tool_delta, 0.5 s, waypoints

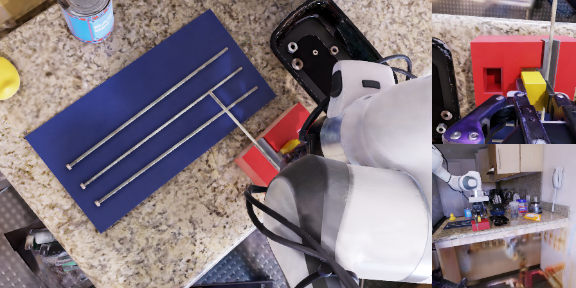R 245 621 58, -2 100 0, -74 -1 -67, 23. Camera 708, 19 98 11, 98 -19 0

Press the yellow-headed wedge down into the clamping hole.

R503500503499502500525
